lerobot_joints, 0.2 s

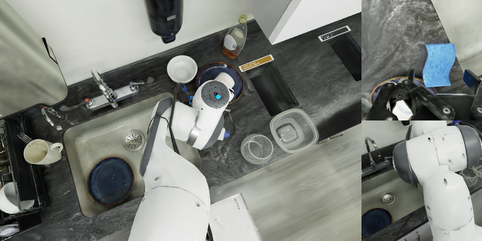R joints 8 23 -36 -116 27 144 -15, 583 -280 98, 20 -5 -98, 50 86 6, 86. Camera 359 -116 884, 26 -10 -96, -36 -93 0
{"j1.pos": 8.4, "j2.pos": 22.8, "j3.pos": -35.8, "j4.pos": -115.9, "j5.pos": 26.5, "j6.pos": 143.8, "j7.pos": -14.9, "grip.pos": 98}

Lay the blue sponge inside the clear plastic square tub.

{"j1.pos": 9.3, "j2.pos": 25.7, "j3.pos": -35.9, "j4.pos": -113.8, "j5.pos": 24.9, "j6.pos": 145.1, "j7.pos": -13.9, "grip.pos": 99}
